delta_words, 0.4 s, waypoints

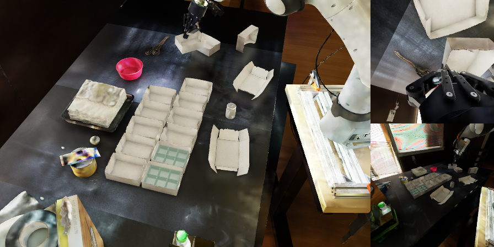R 4 819 1246, -37 92 -14, 41 3 -91, 2. Camera 916, 0 76 65, 100 0 0

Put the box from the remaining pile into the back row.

R left 64 up 3 near 172 tipnear 2 cw 35 close 2
